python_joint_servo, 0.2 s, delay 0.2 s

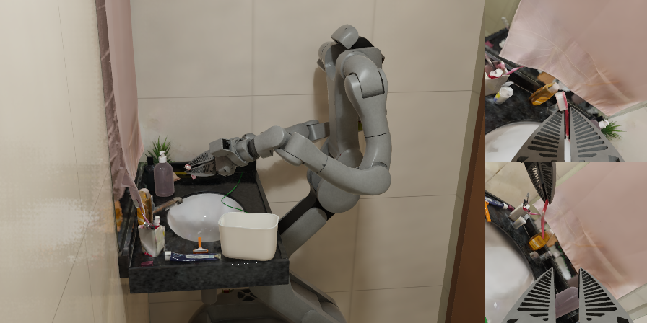R joints -134 -8 -14 -137 -62 0 4, 433 -63 185, 95 29 -12, 26 -50 82, 43. L joints 97 15 -22 -133 -103 59 41, 537 167 220, 79 -45 -41, -1 -68 73, 6. Camera 534 1786 836, -10 -93 -34, -99 10 0
right.servo_j([-2.346, -0.136, -0.242, -2.395, -1.085, -0.008, 0.075])
right.gripper.move(0.043)
left.servo_j([1.689, 0.260, -0.386, -2.313, -1.805, 1.035, 0.724])
left.gripper.move(0.006)

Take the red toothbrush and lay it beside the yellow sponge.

right.servo_j([-2.277, -0.161, -0.274, -2.339, -1.162, 0.009, 0.067])
right.gripper.move(0.045)
left.servo_j([1.680, 0.306, -0.356, -2.233, -1.835, 1.031, 0.622])
left.gripper.move(0.000)
